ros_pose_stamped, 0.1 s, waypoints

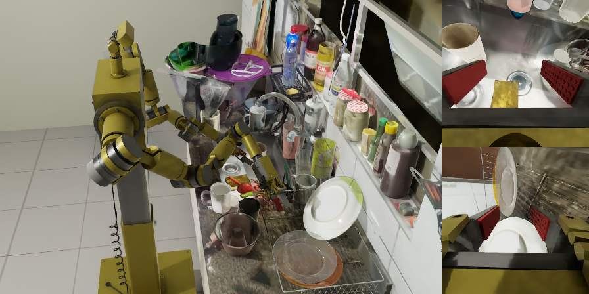R 580 -318 270, 34 -75 -58, -21 54 -82, 51. L 538 154 156, 71 6 -70, 19 -98 11, 80. Camera 160 -1614 1462, 11 82 -56, 99 -14 0
right_pose: {position: {x: 0.5803, y: -0.3183, z: 0.2700}, orientation: {x: -0.175, y: 0.870, z: -0.449, w: 0.102}}
right_gripper: {position: 0.0511}
left_pose: {position: {x: 0.5385, y: 0.1540, z: 0.1558}, orientation: {x: 0.916, y: 0.108, z: 0.386, w: 0.013}}
left_gripper: {position: 0.0805}

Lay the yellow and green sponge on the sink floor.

finished: true
